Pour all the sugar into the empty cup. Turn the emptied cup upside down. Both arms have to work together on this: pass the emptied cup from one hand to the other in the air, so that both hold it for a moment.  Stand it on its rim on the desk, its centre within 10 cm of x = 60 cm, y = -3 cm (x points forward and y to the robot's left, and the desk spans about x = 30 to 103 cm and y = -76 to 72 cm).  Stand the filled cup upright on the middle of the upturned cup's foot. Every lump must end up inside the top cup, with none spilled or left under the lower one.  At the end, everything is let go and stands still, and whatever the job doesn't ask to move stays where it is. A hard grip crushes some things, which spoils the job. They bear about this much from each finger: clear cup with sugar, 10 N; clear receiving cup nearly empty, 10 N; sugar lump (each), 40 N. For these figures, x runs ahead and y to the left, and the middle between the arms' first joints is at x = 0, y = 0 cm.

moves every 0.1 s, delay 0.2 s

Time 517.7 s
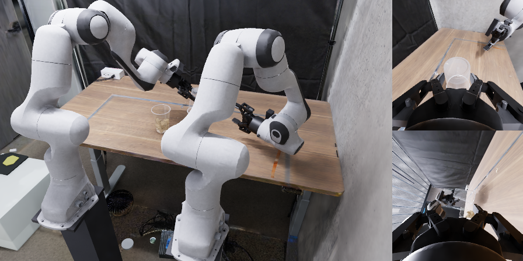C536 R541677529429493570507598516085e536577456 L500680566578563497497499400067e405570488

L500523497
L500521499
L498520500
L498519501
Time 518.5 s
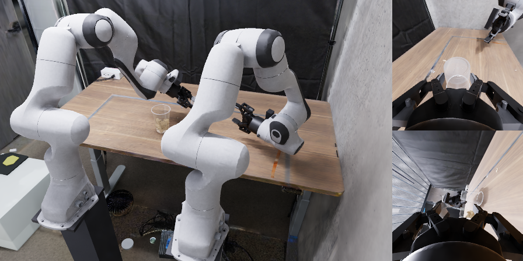C536 R541677529429493570507598516085e536577456 L500691565580560496494501400067e406576494

L497516500
L497514500
L497512500
L497509500
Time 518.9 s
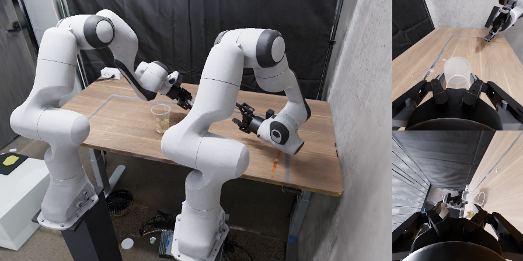C536 R541677529429493571507598516085e536577456 L500693565580560495494501400067e406577495

L497508500
L497507500
L497507500
L497507500
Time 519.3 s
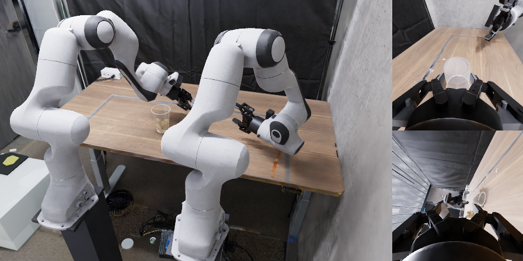C536 R541677529429493571507598516085e536577456 L500694565580560495493501400067e406578495

L497506500
L498504499
L498501499
hold
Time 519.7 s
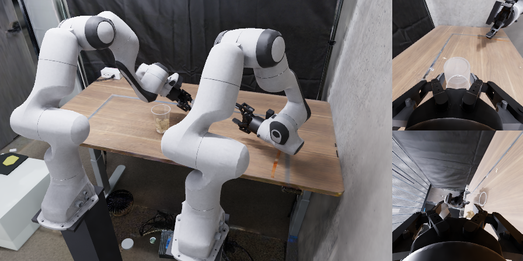C536 R541677529429493571507598516085e536577456 L499696565579561497494503400067e407578496

hold
L499500498
L499499498499500500518
L498499498499500500518
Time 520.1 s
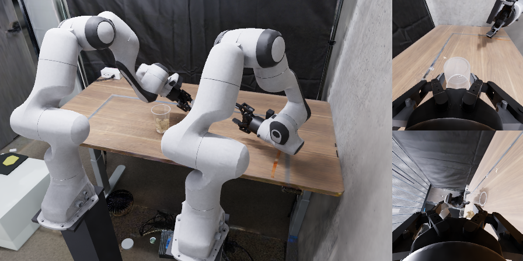C536 R541677529429493571507598516085e537577456 L499696566579561497494503400067e407578496

L498499498499500500515
L498499498499500500507
L491488499
L484477499
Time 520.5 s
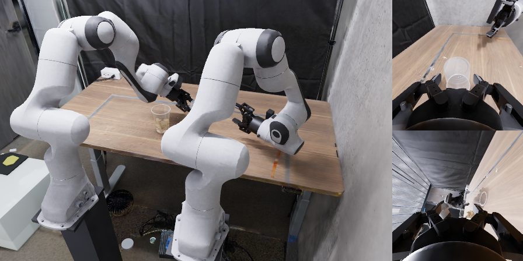C536 R541677529429493571507598516085e536577456 L499696566579561497494503400085e406578495

L476464496
L469455491
L466456478
L464461468
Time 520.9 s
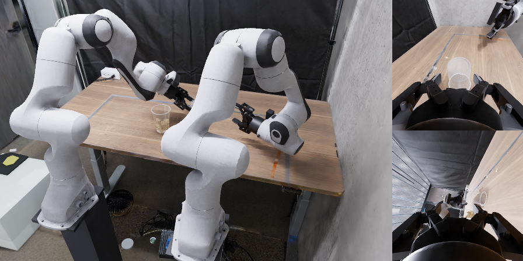C536 R541677529429493571507598516085e536576456 L495690567579561499496504400085e404574492

L464467459498502502500
L473477465497501502500
L469480469497501500500
L464482473497501498500
